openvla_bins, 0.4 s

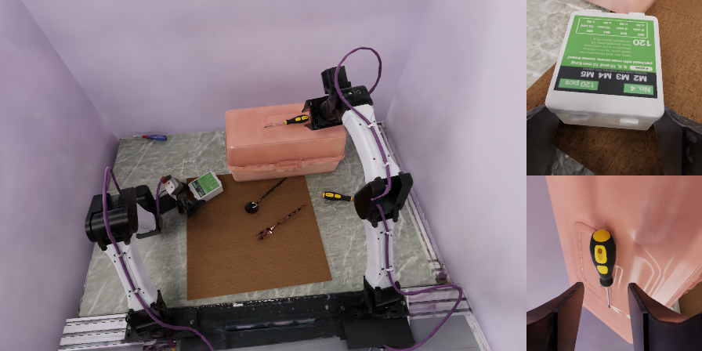R 145 -188 934, -12 -5 99, 20 98 7, 40. L -247 66 1062, 78 -45 44, 62 65 -44, 82. Camera 946, -2 -55 -84

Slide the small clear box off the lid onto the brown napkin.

128 129 129 127 128 128 117 128 128 128 127 130 129 255
